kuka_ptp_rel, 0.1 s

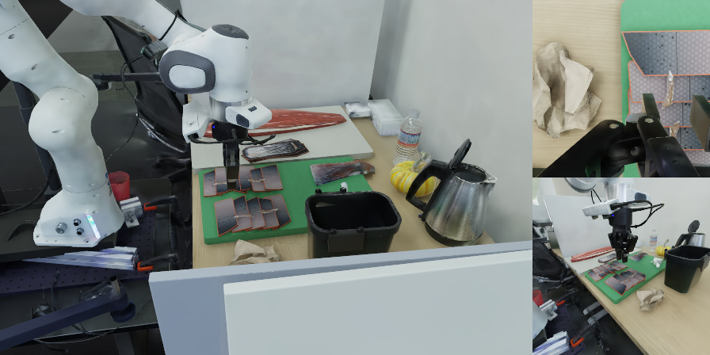R joints -4 -24 -17 -155 -8 131 -12, 351 -130 164, -5 -1 -100, 4 100 -1, 30. Camera 285 -944 741, 15 81 -57, 98 -18 0

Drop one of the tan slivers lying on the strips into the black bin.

PTP_REL {A1 0.09, A2 0.56, A3 0.07, A4 0.01, A5 0.04, A6 1.18, A7 0.50}
